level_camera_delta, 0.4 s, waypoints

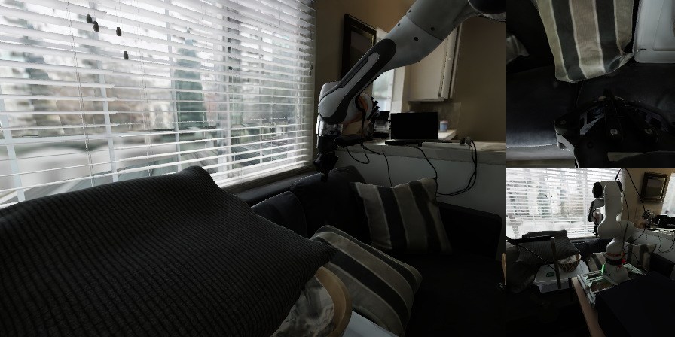R 263 233 902, -4 100 8, -78 2 -63, 0. Camera 376, 0 20 98, 100 2 0

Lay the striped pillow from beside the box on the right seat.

R491552548500502502500
